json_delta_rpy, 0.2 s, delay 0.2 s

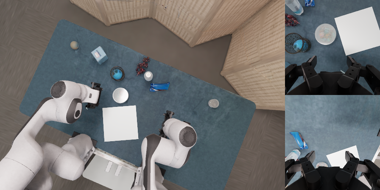R 361 -158 252, -1 16 -99, -100 -9 0, 75. L 354 227 198, 6 -26 -96, -99 -17 -1, 75. Camera 412 -11 1200, 5 1 -100, 39 -92 1

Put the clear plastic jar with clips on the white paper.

{"right": {"position": {"x": 5.3, "y": 22.2, "z": -16.5}, "rotation": {"roll": 2.4, "pitch": 0.7, "yaw": 1.3}}, "left": {"position": {"x": 5.8, "y": -8.4, "z": -25.9}, "rotation": {"roll": -3.5, "pitch": -0.9, "yaw": 2.3}}}
